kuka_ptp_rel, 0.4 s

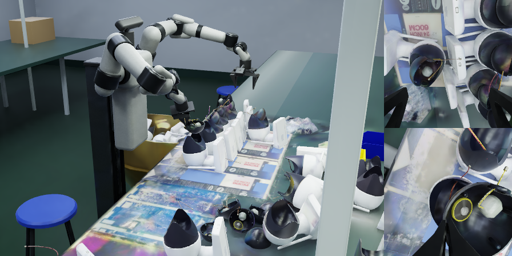R joints -69 28 -92 -138 27 60 -16, 205 97 206, 4 38 -93, 89 41 20, 2. L joints -65 88 -60 -94 2 -7 -77, 384 455 304, 0 0 -100, -100 4 0, 88. Camera 860 -1660 869, -32 89 -34, 94 34 0

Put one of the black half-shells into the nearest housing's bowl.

R: PTP_REL {A1 1.08, A2 -2.00, A3 -3.55, A4 3.88, A5 -0.53, A6 -2.73, A7 2.98}
R: GRIP(0.0)
L: GRIP(89.5)
